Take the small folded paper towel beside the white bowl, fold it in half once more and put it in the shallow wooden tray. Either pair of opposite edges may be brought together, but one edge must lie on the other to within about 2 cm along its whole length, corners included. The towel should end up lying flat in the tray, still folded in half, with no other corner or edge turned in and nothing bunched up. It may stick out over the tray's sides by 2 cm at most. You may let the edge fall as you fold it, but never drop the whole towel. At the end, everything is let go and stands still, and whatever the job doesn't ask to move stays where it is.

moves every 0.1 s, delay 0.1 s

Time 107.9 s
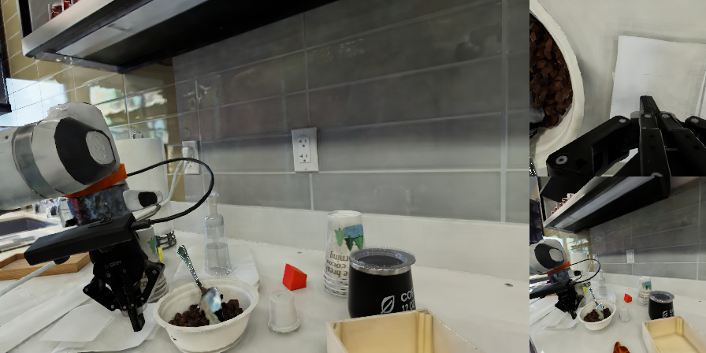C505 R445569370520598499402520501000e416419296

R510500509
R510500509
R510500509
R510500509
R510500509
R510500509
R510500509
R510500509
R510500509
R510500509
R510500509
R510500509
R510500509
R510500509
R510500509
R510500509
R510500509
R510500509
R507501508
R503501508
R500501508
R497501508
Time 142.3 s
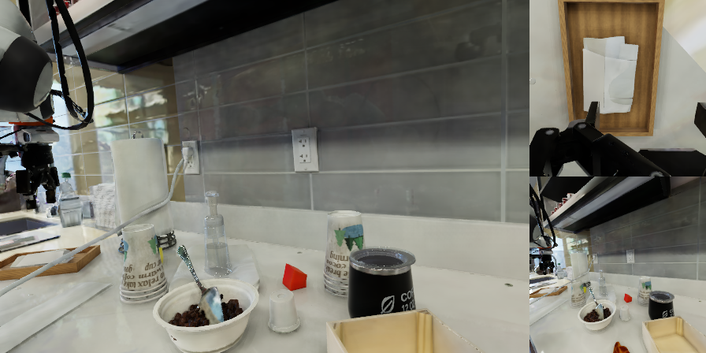C505 R344533462499600500487500599089e400463355

hold
hold
hold
hold
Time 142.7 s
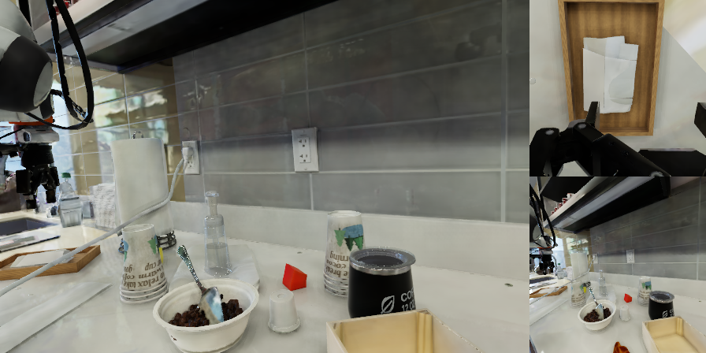C505 R345532462499600500487500599089e400462355

hold
hold
hold
hold
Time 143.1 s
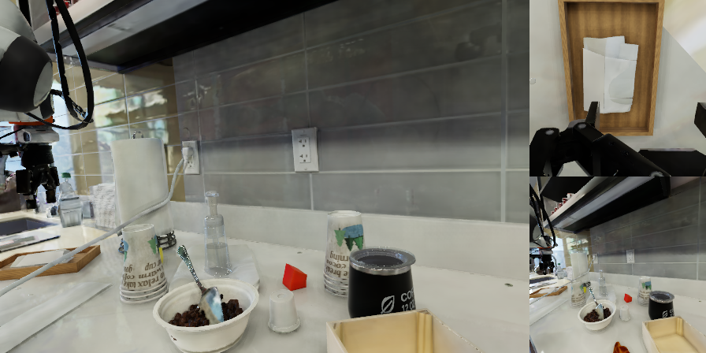C505 R345532462499600500487500599089e400462355

hold
hold
hold
hold
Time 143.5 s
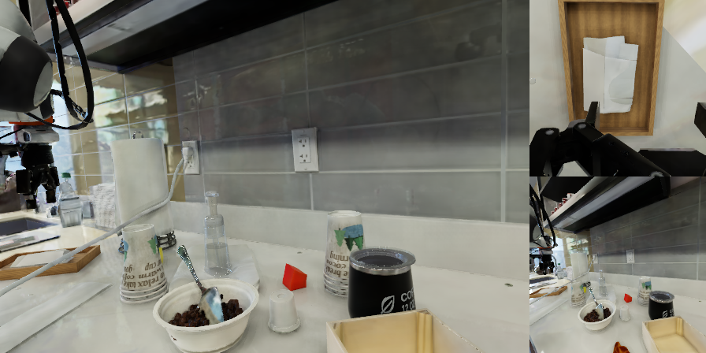C505 R345532462499600500487500599089e400462355

done
